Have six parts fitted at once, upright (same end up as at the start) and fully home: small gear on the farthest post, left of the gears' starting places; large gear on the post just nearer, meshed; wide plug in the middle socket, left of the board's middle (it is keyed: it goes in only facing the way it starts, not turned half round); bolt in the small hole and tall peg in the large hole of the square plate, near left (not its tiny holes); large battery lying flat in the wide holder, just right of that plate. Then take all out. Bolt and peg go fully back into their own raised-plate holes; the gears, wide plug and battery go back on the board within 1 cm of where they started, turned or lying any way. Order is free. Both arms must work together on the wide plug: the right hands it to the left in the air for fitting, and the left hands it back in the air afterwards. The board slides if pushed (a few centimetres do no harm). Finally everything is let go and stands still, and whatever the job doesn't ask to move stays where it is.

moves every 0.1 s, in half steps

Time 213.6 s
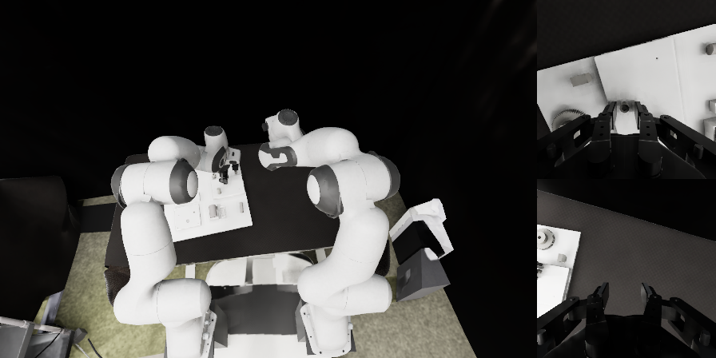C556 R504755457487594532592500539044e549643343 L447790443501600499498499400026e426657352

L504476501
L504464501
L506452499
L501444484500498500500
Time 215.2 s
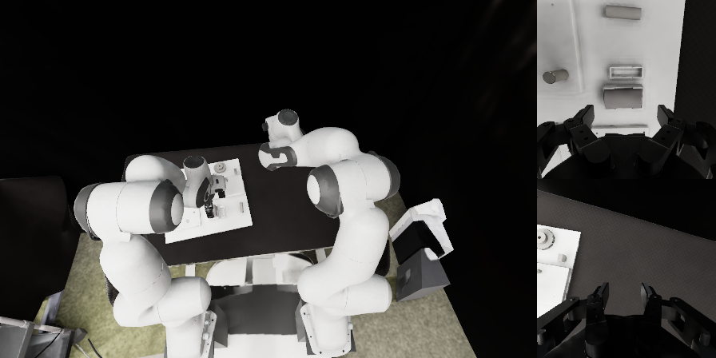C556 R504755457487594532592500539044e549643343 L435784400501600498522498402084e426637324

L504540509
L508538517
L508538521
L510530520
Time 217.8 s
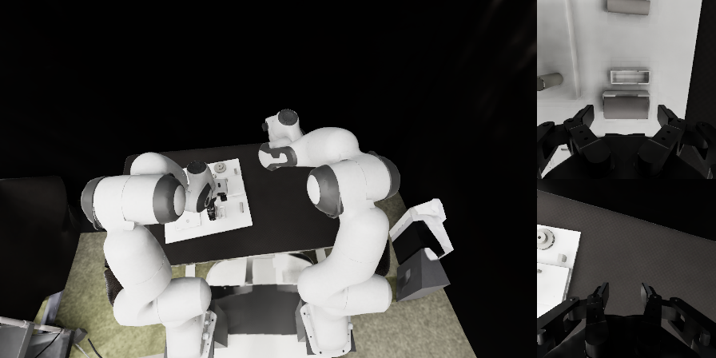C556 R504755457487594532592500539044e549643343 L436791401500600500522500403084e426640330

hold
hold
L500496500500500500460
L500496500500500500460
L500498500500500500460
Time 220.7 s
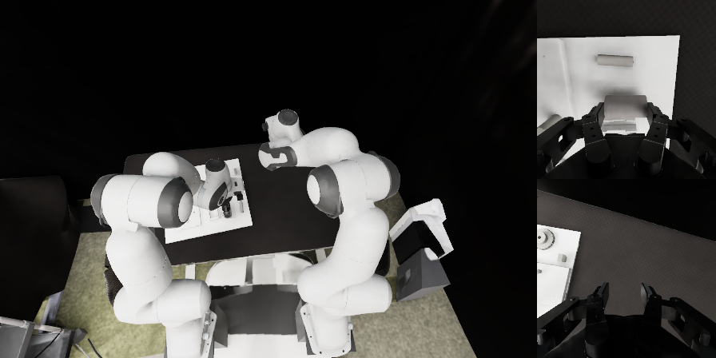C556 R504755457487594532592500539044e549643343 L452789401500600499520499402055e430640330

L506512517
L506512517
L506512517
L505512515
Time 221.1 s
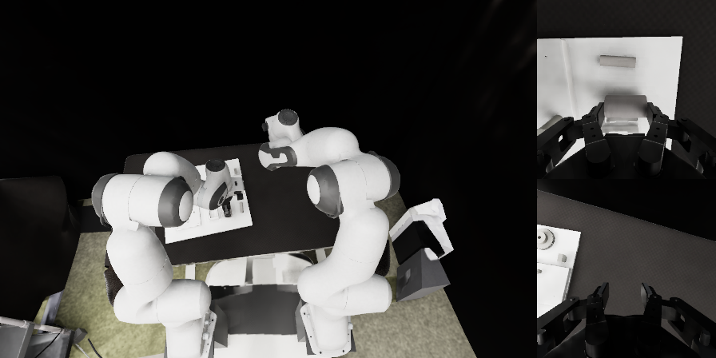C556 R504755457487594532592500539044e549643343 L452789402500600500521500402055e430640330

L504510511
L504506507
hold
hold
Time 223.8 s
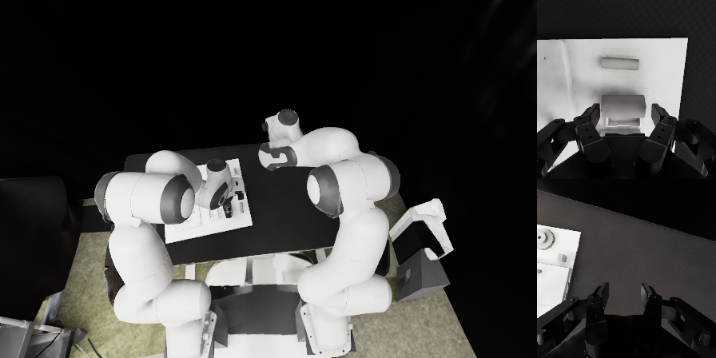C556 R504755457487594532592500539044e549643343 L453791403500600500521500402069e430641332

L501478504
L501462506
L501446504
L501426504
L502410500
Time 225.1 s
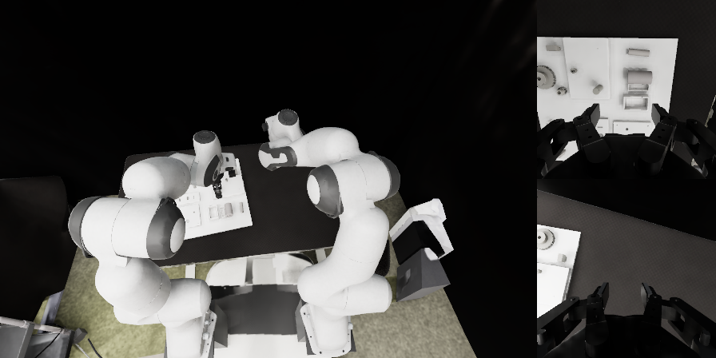C556 R504755457487594532592500539044e549643343 L446758410498600502524503403069e431632310

L494470501497502495500
L500480498495504495500
L503484495495504495500
L503484495495504495500
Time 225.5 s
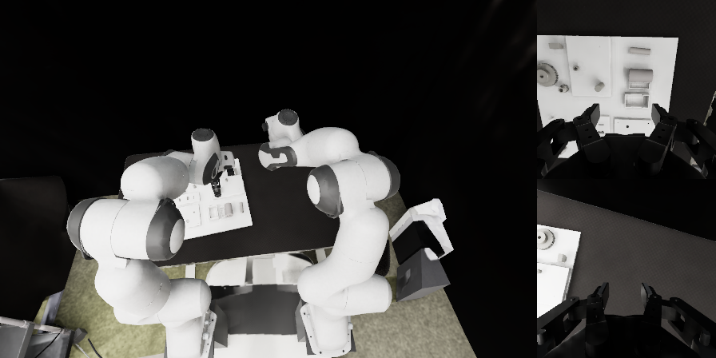C556 R504755457487594532592500539044e549643343 L445757410498600502524502403069e430632310

L503484497497504495500
L503484497497504495500
L502484500497504497500
L502488498
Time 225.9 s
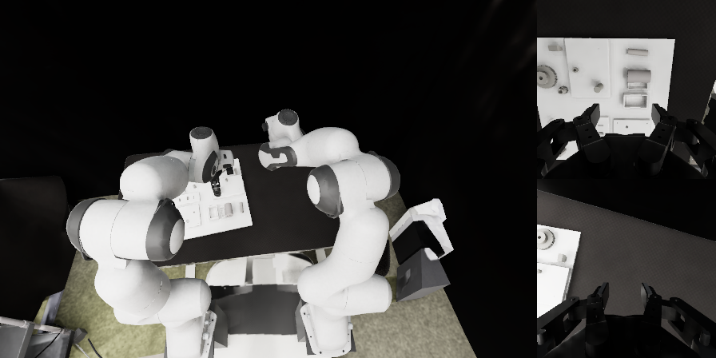C556 R504755457487594532592500539044e549643343 L445756410500600500523501403069e430632309

L502492498
hold
hold
hold
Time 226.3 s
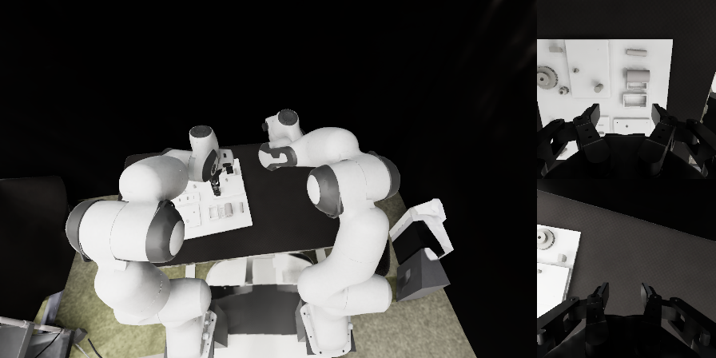C556 R504755457487594532592500539044e549643343 L445755410500600500522500403069e431632308

hold
hold
hold
hold
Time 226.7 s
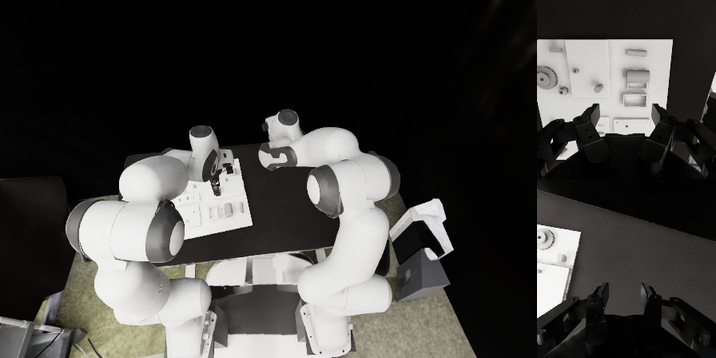C556 R504755457487594532592500539044e549643343 L445755410500600500522500403069e431632308

hold
hold
hold
hold
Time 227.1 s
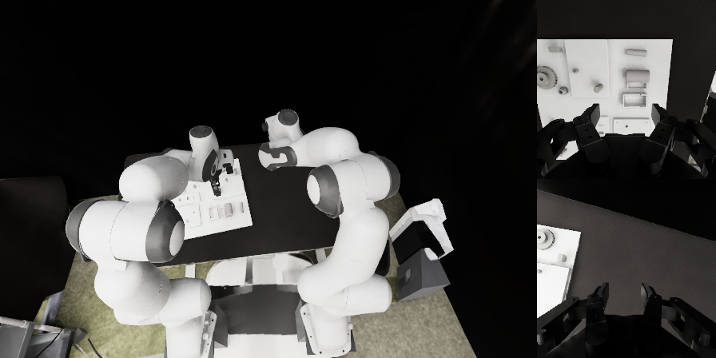C556 R504755457487594532592500539044e549643343 L445755410500600500522500403069e431632308

hold
hold
hold
hold
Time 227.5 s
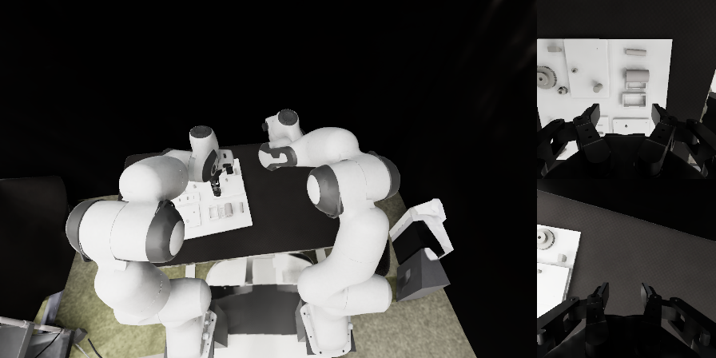C556 R504755457487594532592500539044e549643343 L445755409500600500522500403069e431632308

done
